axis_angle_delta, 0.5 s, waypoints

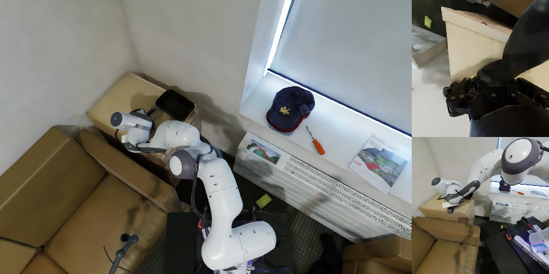R 650 446 33, 35 -21 -91, 24 96 -13, 61. Camera -82 108 1365, 46 1 -89, 1 -100 0

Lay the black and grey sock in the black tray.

position: -0.5 -0.5 5.5; rotation: -0.60 0.63 -0.49 1.4; gripper: 2.2
